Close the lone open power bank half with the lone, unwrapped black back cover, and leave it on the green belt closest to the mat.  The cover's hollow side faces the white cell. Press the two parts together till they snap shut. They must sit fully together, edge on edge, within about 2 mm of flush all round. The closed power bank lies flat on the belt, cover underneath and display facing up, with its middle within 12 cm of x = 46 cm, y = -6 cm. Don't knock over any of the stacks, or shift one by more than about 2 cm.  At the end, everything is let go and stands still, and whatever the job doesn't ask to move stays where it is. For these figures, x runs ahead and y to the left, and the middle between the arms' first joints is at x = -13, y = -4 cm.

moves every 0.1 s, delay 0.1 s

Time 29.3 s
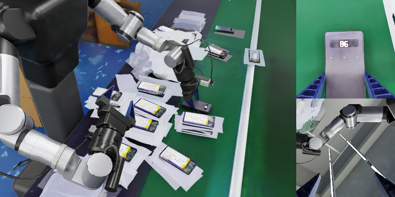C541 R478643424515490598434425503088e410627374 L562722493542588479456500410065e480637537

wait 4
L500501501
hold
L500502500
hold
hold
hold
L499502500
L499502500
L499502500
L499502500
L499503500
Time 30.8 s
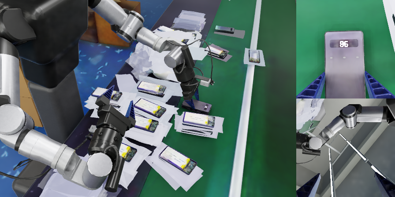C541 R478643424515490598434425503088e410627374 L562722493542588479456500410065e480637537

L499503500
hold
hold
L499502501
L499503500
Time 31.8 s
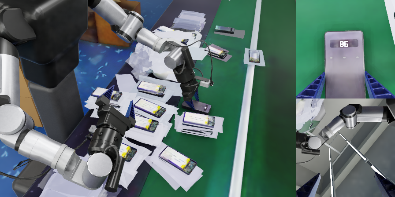C541 R478643424515490598434425503088e410627374 L562723493542588479456500410065e480637536

hold
hold
L500502500
hold
hold
L500500500
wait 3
L500483500
L500467499
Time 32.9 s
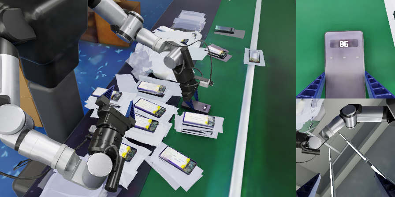C541 R478643424515490598434425503088e410627374 L560719493541589480456500410065e480637539

L502453490498500496490
L499450481496499494490
L495457469496500495490
L493463461497501496490
L492474459498501497490
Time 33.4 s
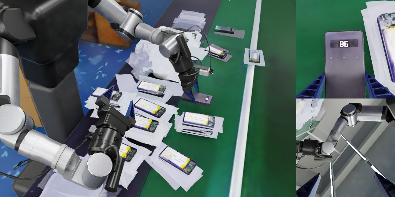C541 R478643424515490598434425503088e410627374 L558701483547585477458499409065e480637541

L492482462
L492487466
L492488465500501498490
L491491465
L489493466
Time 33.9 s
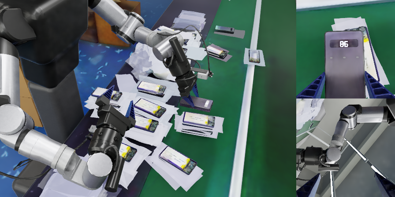C541 R478643424515490598434425503088e410627374 L553695465549584477457500410065e481637531

L490494467500501499490
L488497467
L487499467
L487502468500502500490
L486505469
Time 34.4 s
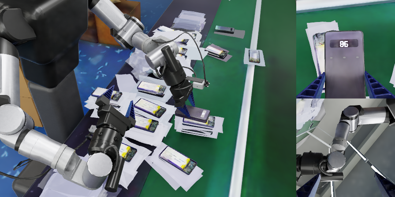C541 R478643424515490598434425503088e410627374 L546694446549584476456500410065e479636518

L485506470500502499490
L485512473500503498490
L486519478500503499490
L486521483500503500490e499498493
L492513490e505495498
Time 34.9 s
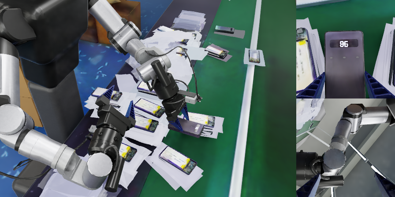C541 R478643424515490598434425503088e410627374 L538702434548583473452500412065e476637511

L499511497
L502513499500501498490
L499515499
L498513499
L499509499499501500490e506495501
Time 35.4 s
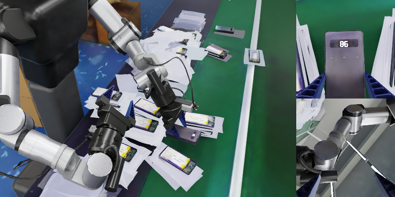C541 R478643424515490598434425503088e410627374 L537709434549583472451500413065e477636510

L500507499e508494502
L504504500
L501504499
L500505498
L500505498500501499490
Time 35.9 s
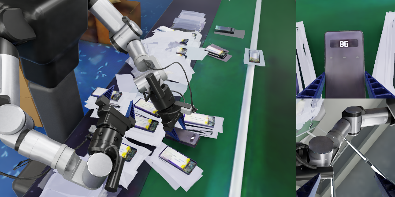C541 R478643424515490598434425503088e410627374 L537712434549582472450500413065e478635510

L500504499e505495500
Le505495501
L504498501
L503498500
L503498500
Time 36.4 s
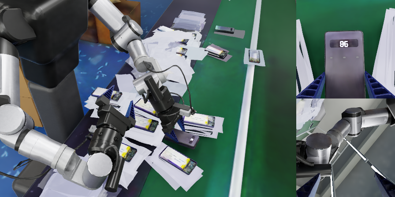C541 R478643424515490598434425503088e410627374 L537713433550582471449500414065e478634510

L502498499
L502498500
hold
hold
hold
hold
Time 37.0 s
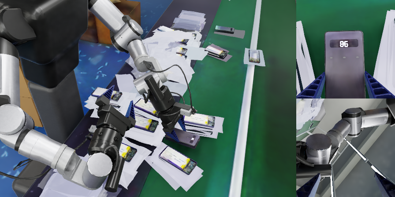C541 R478643424515490598434425503088e410627374 L537713434550582471450501414065e478634509

L499507499
L498514499
L498516501
L498513502
L499510502
L499509501e502496496
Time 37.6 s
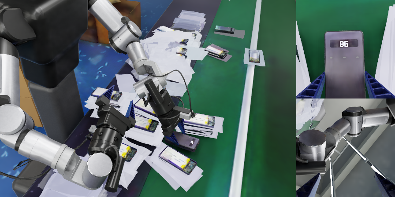C541 R478643424515490598434425503088e410627374 L537719433549582471450500414065e477634507

L499507501e503495497
L502505502
L503506502
L501507500
L501507499
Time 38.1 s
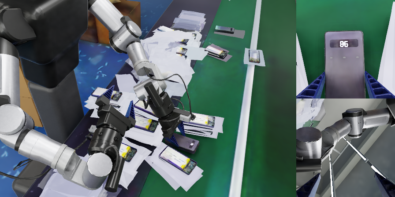C541 R478643424515490598434425503088e410627374 L538721433550582471450500414065e477633505

L500505500
L499503501
L499502501
L499502501
L499502501
L499502501
L499502501
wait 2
L499501501500500501514
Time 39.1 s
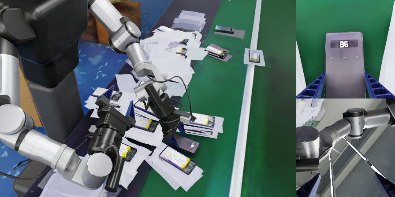C541 R478643424515490598434425503088e410627374 L538722433550582471449500414066e476633503

L499501501500500501513
L501500501500500500510
hold
hold
hold
L500494500
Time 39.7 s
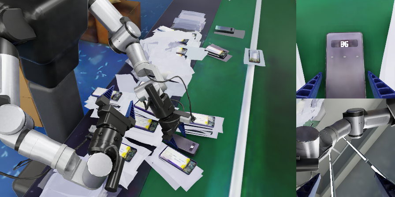C541 R478643424515490598434425503088e410627374 L538722433549582471449500414077e477633504

L500488499
L500480498
L499476497
L499470497
L499465496
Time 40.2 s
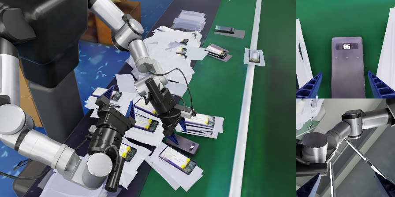C541 R478643424515490598434425503088e410627374 L538713434549582472450501414077e480632509

L500462496
L499462496e515485509
L500477496e510489504
L500492497
hold
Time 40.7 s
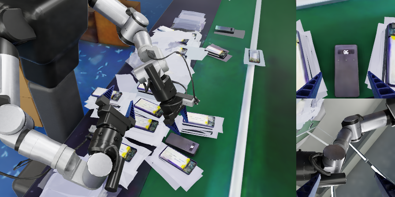C541 R478643424515490598434425503088e410627374 L538700433549582471450500414077e485628513

hold
hold
hold
hold
hold
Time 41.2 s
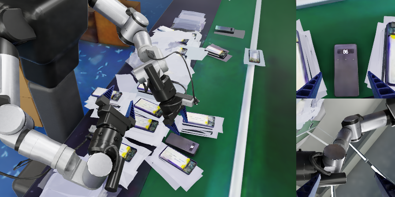C541 R478643424515490598434425503088e410627374 L538700433549582471449500414077e485628513

hold
hold
hold
hold
hold
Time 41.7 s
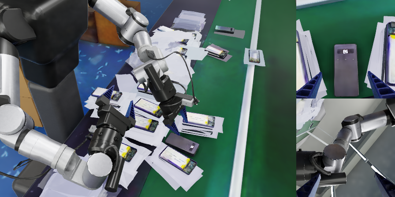C541 R478643424515490598434425503088e410627374 L538700433549582471449500414077e485628513

hold
hold
hold
hold
hold
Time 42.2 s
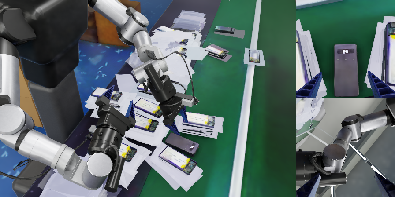C541 R478643424515490598434425503088e410627374 L538700433549582471449500414077e485628513

done
